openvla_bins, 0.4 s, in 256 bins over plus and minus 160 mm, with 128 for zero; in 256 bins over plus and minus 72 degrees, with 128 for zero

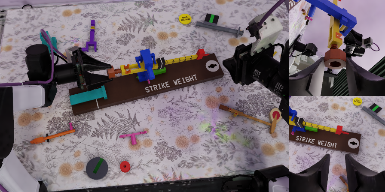R 219 -92 668, -43 -57 70, 88 -43 19, 28. L -107 -69 768, 95 -21 23, -4 -81 -59, 34. Camera 813, -1 -42 -91

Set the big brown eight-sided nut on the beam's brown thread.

128 128 128 128 128 128 84 128 128 128 133 127 129 0
